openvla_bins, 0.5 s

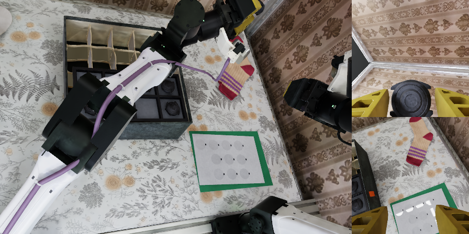R 266 -44 605, -19 -29 94, 89 34 29, 44. L 170 -235 636, 93 -33 14, -7 21 97, 40. Camera 723, 38 -43 -82

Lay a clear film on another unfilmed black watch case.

127 154 159 112 143 167 122 111 137 145 60 111 106 72
